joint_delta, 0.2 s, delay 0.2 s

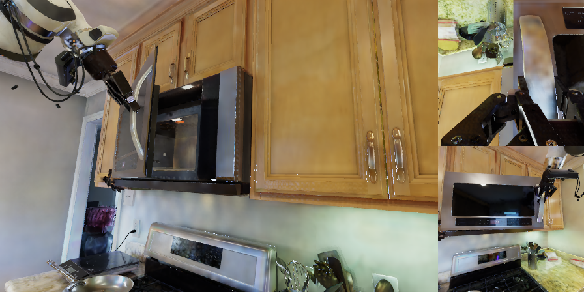R joints -10 -37 22 -109 -17 106 45, 445 66 725, 57 -39 -73, 56 83 0, 33. Camera 0 -425 524, 89 43 17, 43 -90 4

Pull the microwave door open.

R494458558503500437568467
